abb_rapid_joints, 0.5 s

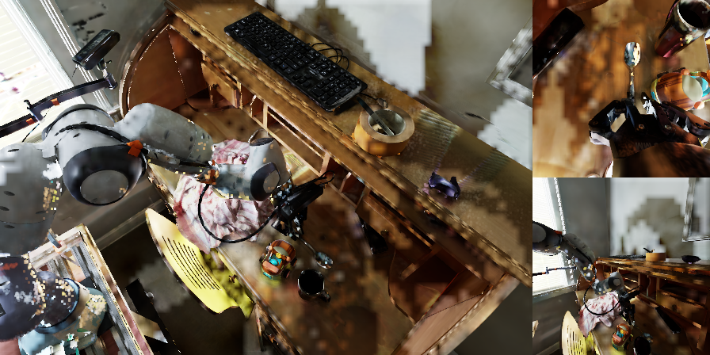R joints 4 41 -15 -104 -37 144 -71, 632 -193 25, 1 -52 -86, -100 -5 2, 29. Camera 293 -465 978, 35 44 -83, 79 -62 0
MoveAbsJ [4.1,41.1,-15.1,-104.2,-36.5,143.9,-70.5], vmax, fine, tool0;
g_MoveTo 29.5;

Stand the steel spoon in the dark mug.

MoveAbsJ [3.8,42.2,-14.9,-103.4,-35.1,145.3,-70.8], vmax, fine, tool0;
g_MoveTo 29.3;
